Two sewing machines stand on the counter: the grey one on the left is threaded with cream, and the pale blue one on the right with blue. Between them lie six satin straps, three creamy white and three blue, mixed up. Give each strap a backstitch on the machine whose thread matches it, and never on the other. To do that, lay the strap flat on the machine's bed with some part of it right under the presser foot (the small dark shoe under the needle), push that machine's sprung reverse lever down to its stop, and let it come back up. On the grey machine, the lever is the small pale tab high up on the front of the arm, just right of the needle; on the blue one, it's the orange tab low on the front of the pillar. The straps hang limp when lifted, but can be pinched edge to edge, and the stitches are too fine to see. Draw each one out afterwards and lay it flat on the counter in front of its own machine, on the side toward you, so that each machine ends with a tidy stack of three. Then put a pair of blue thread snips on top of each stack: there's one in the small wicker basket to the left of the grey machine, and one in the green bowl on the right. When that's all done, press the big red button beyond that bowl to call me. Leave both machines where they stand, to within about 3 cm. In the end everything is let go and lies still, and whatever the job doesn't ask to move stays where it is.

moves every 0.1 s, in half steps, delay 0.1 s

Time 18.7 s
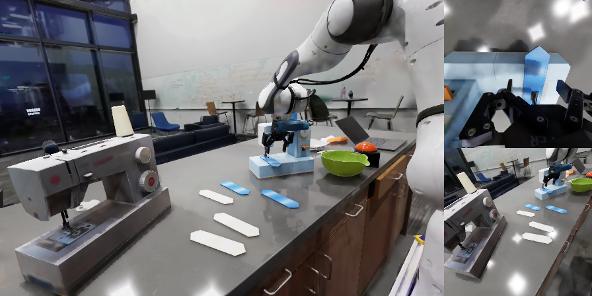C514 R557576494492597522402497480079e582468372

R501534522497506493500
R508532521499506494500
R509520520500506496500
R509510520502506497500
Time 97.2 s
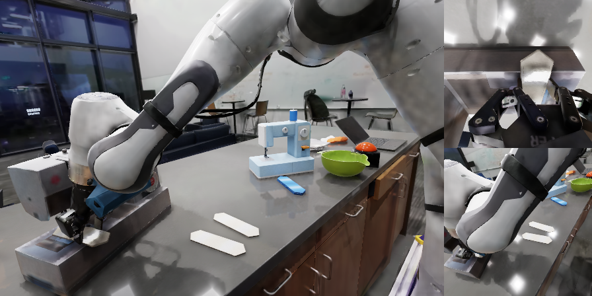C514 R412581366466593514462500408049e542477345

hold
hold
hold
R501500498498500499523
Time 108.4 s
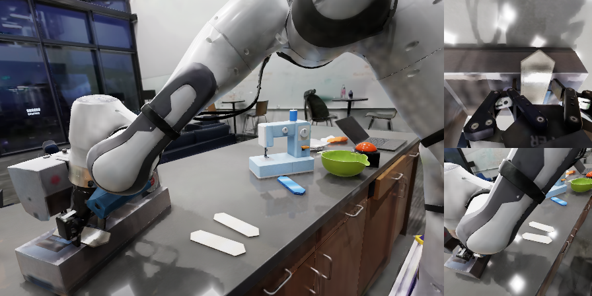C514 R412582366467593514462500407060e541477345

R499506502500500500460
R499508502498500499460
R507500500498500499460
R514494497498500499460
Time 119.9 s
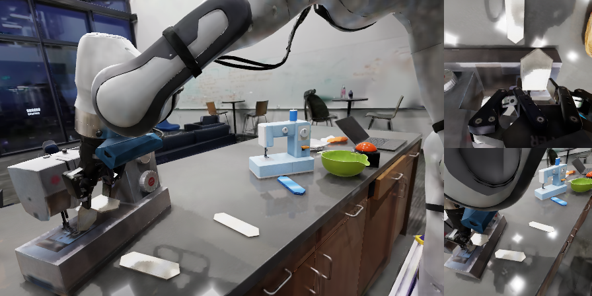C514 R423557363468594513462500408049e557464339

R488484493
R489486491
R491488492
R493494496
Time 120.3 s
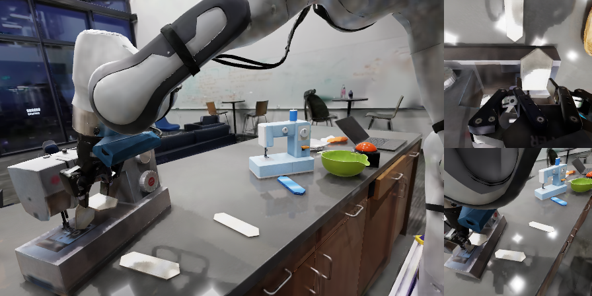C514 R422556363467594513462500407049e557464339

R496498500
hold
R501502503
hold
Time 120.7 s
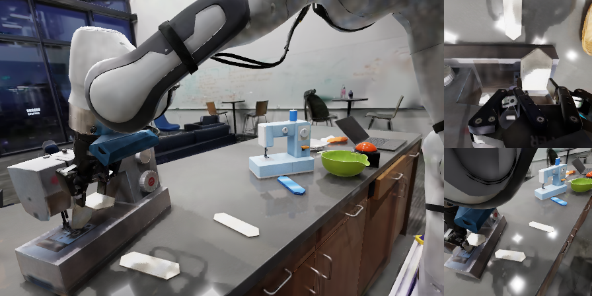C514 R421555362467593514462500407049e557464339

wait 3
R501510498
R503520499
R507546497
R509570496
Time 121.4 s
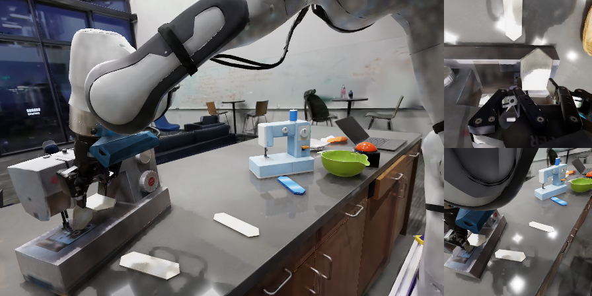C514 R422557362468594514462500407049e556464339

R516584493
R520588491
R523584489
R526578488
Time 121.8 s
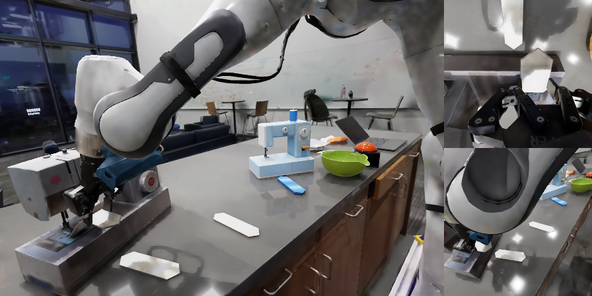C514 R423568362469594513462501407049e553466340

R509562496499500506490
R491550504499500506490
R466532514500500507490
R447522521501500506490
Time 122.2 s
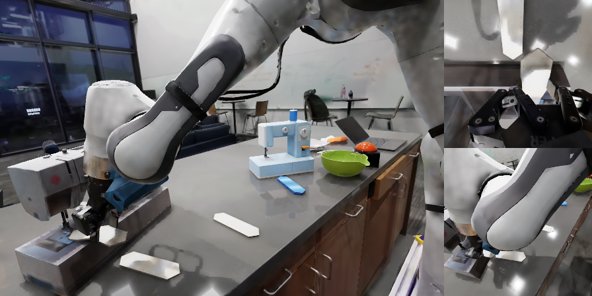C514 R425578361469594513462500407049e551468341

R434514523501500506490
R429512524
R438512520
R448512520
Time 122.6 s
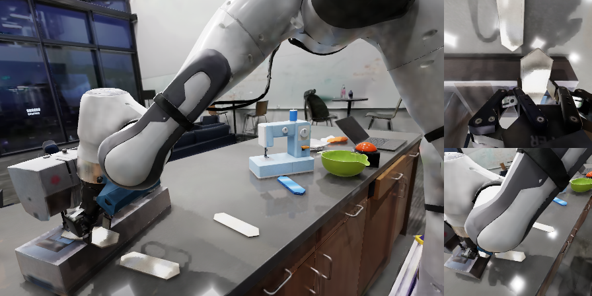C514 R418580364468594513462500408049e546472343

R466508514
R479502508
R490500505
R495500504
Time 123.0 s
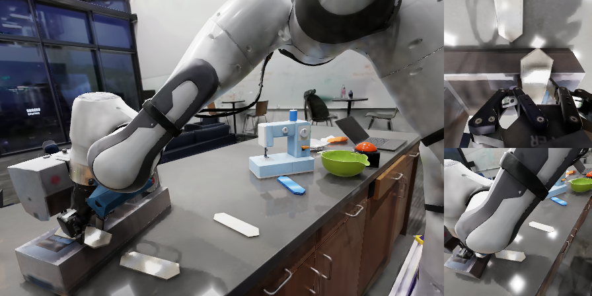C514 R413581366467593513461499408049e542476344

hold
hold
hold
hold
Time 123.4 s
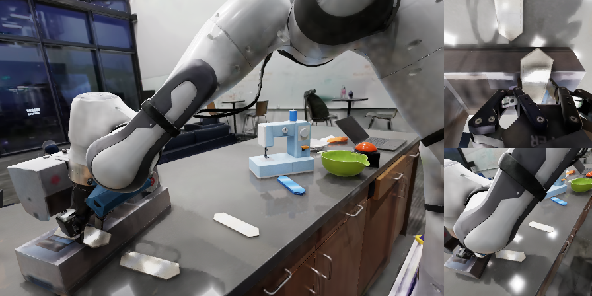C514 R412581366467593513461500408049e542476344

R501500503500498500523
R502500501500500500523
R502498501500500500523
R500496500500500500516
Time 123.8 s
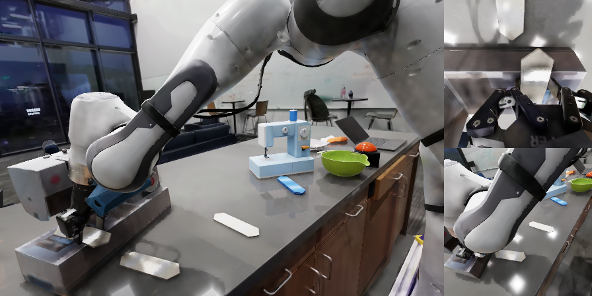C514 R412581366467593514462500407061e542477345

R505484496499500502506
R510476495
R523446489
R538416484
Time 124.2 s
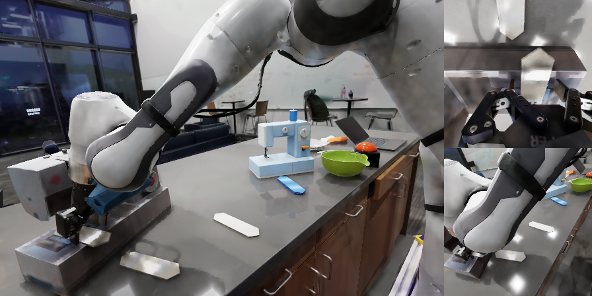C514 R412581367467593514462500407072e542476344

R545370481
R550338477
R550330477
R545336481
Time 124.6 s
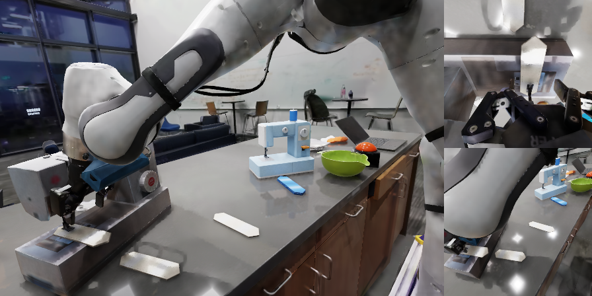C514 R413564366466593515462502407072e548471342

R530374486
R514408492494498499500
R487452502494498499500
R465482511493498500500
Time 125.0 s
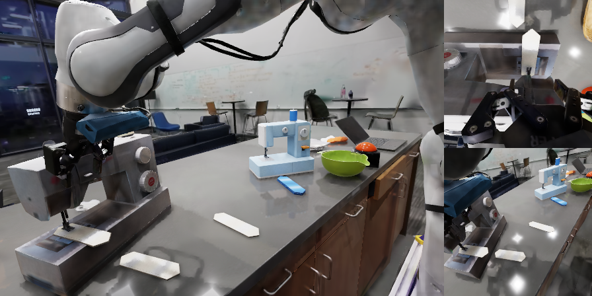C514 R417544366467593517462503408072e555465339

R461506509491500499500
R463520507491500499500
R473520502493500500500
R480512497493498500500
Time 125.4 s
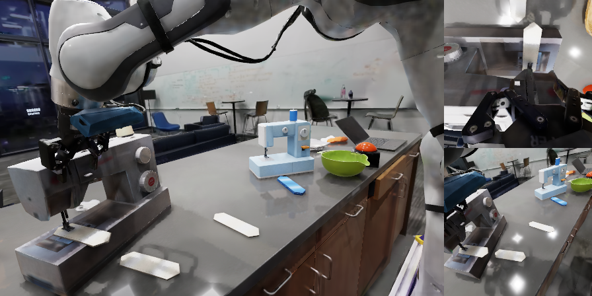C514 R413543368467593516462503408072e552467340

R490502494494498501500
R495496492
R498494492
R498494492
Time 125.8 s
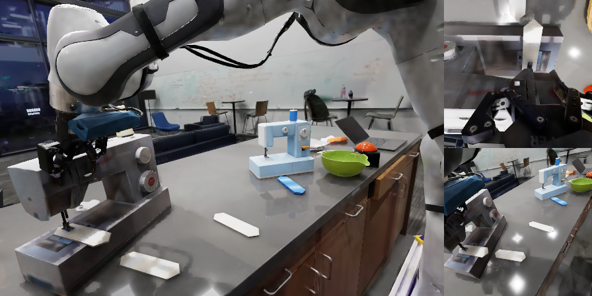C514 R411545369467593515462502407072e550469341

R499496490
R500498493
R502500497
hold
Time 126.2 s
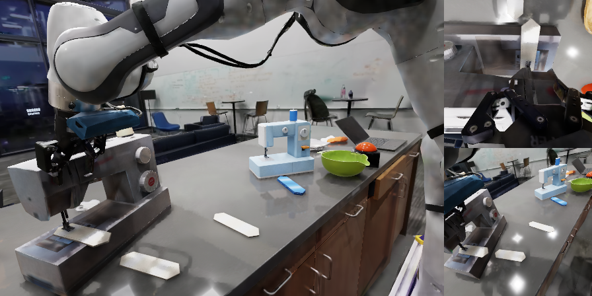C514 R411544368467593514463501407072e550469341

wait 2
R501506498
R501510498
R501518498499500497500
R501522498
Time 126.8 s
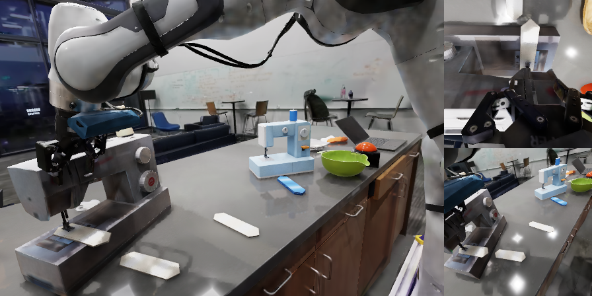C514 R411544368467593513463500407072e550469342

R500524500
R498524499499500497500
R497518501
R497514501
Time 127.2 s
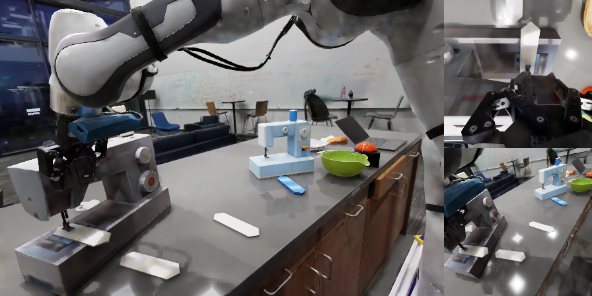C514 R411547368468594512463500407072e549469342

R497514501
R497516501
R497518501
R497522501
R497524501499500497500
R497528501
R497530501
R497532501498500496500
R497528501
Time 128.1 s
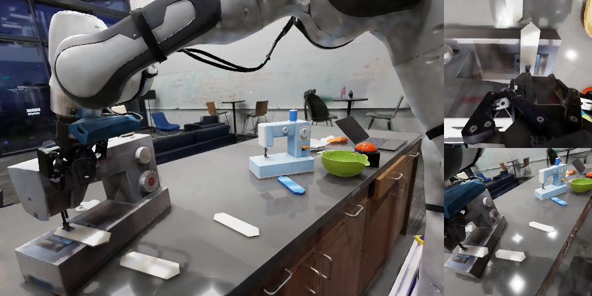C514 R411548368469594512463500407072e549470342

R497526501
R497522501
R497520501
R497520501
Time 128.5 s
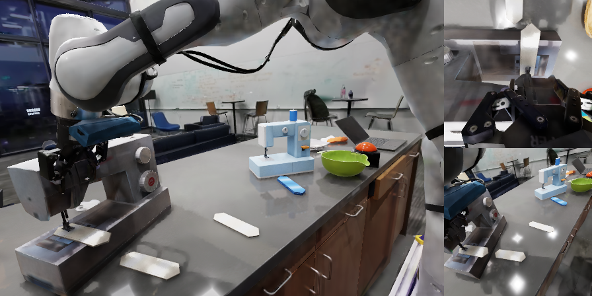C514 R411549368469594512463500407072e549470342

R497520501
R497518501
R497512501
R497512501
R497512501
R497512501
R497512501
R497512501
R497512501
R497512501
R497512501
R497512501
R501502498
R505490496
R515476491
R527460484502502501500
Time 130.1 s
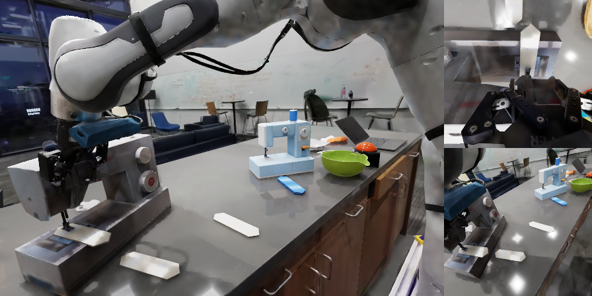C514 R411550367470595511463499407072e549470342

R541466479
R559476473
R556512478502502504507
R546544486502502504507
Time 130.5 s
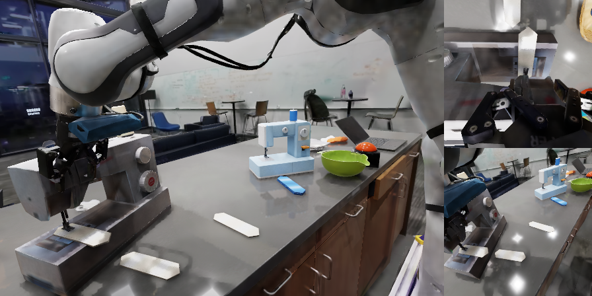C514 R414548365470595511463499407073e550469342

R528580496505502508505
R514606504504504509500
R500606512505504510500
R487598518506504509500
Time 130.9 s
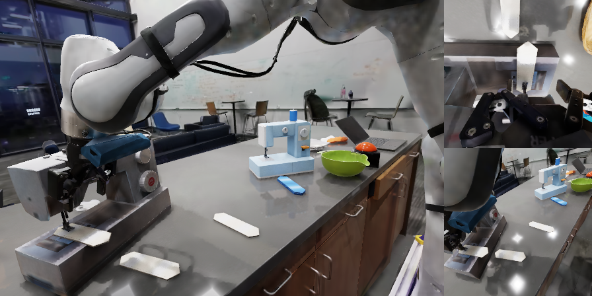C514 R417561363470595509464498407079e550468342

R472578523509504508500
R463560522509504508500
R465542518509504508500
R467528512508504510500
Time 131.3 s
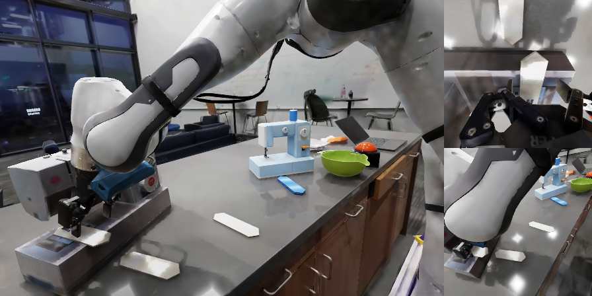C514 R416577365470595509464498407079e545473344

R473516509508504510500
R479508508509504508500
R483502508509504508500
R484498507509504508500
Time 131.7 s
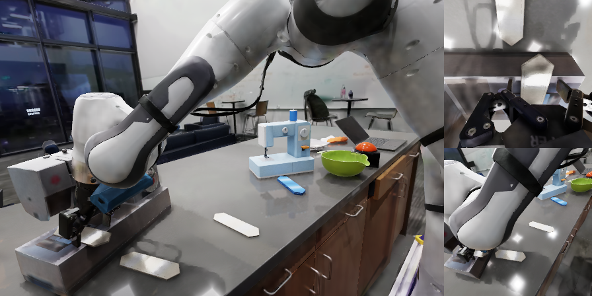C514 R414583366470595509463498407079e542477345

R484492507509502508500
R487490506507502507500
R487490506507502507500
R487490506507502507500
R487490506507502507500
R487490506507502507500
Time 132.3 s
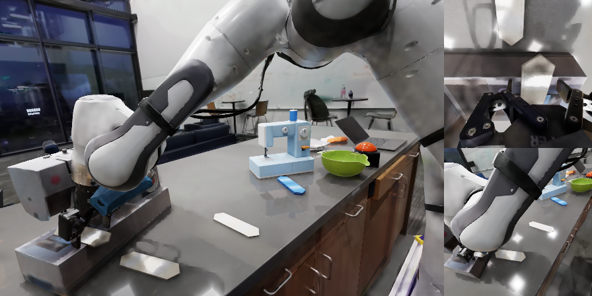C514 R413583366469595510463498407079e541477345

R491490504506502506500
R494490501504502505500
R497492501
R502494501
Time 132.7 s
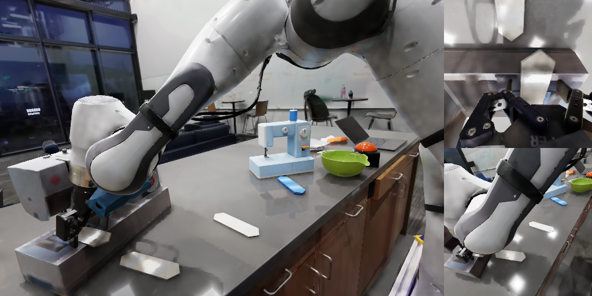C514 R412583366467594512463499407079e541477345

R503494502
R506496501
R506496501
R506496499
R506496499
R506496499
R506498499
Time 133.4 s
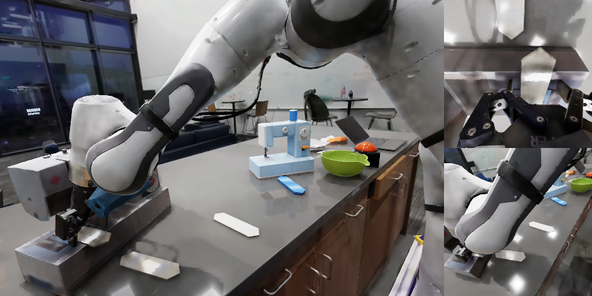C514 R411582367466593513462499407079e541477345

R506500499
R506500499
R506502499
R506502499
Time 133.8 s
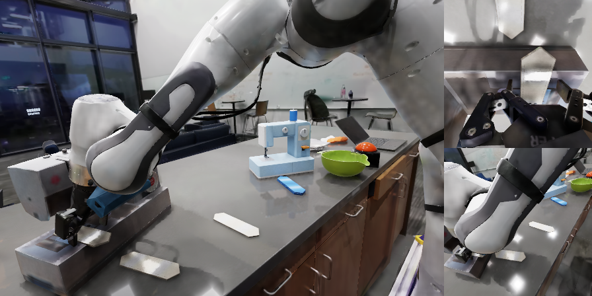C514 R411582367466593513462499407079e541477345

R506500499
R503502499
R502506501
R500506500500500500460
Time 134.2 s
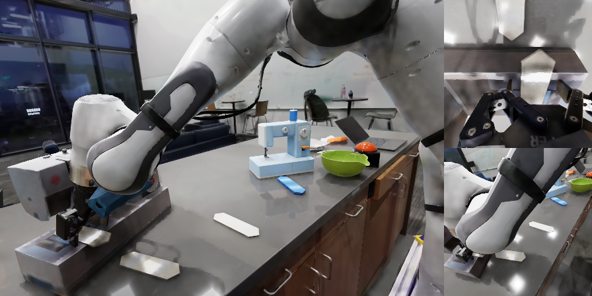C514 R412582366467593513462500407079e541477344

R499506502500500500460
R497504501500500500460
R497504501500500500460
R499508502500500500460
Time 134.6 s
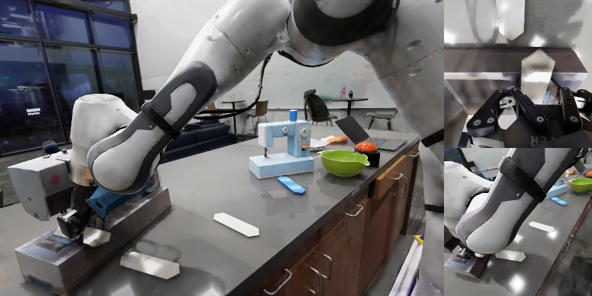C514 R412582366466593513463500407052e542477344

R499508502498500499460
R506502499498500499460
R512496496498500499460
R534490486
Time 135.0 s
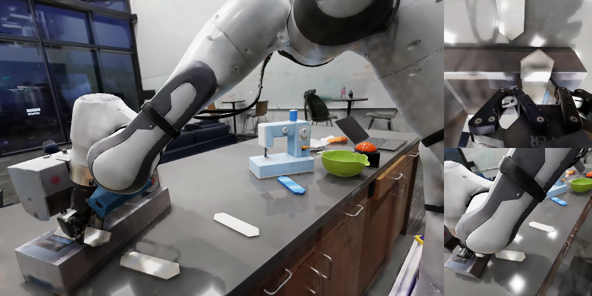C514 R412582366466593513463500407049e542476344

R556484478
R589478470
R612472463
R631464475498502499490
